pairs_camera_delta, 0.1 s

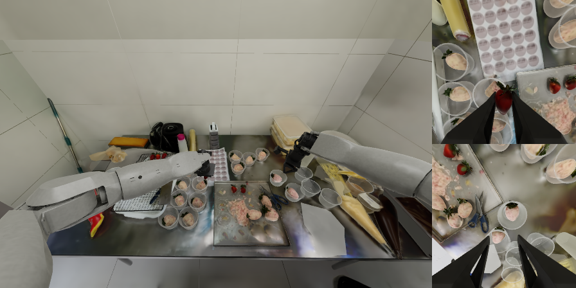R 382 133 790, -15 70 70, 52 -55 66, 51. L -54 172 826, 4 50 86, 99 11 -11, 28. Base. Camera 780, 0 -77 -64

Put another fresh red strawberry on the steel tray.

R: position x=+0 y=+0 z=+0 rotation rx=+0.0 ry=+0.0 rz=+0.1 grip=+1 | L: position x=+31 y=+10 z=-6 rotation rx=-0.2 ry=+0.2 rz=-0.4 grip=-1 | base forward=+0 left=+0 turn_left=+0.0
